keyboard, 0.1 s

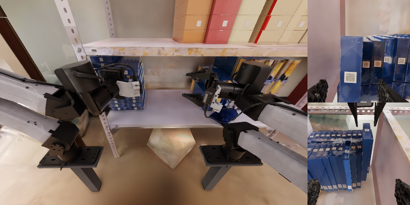R 129 181 377, -96 0 29, 0 -100 0, 84. L -118 156 413, 22 -4 97, 0 100 4, 58. Camera 426, 0 57 82, 100 0 0

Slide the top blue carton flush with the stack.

L> a1 r1 s2 x39
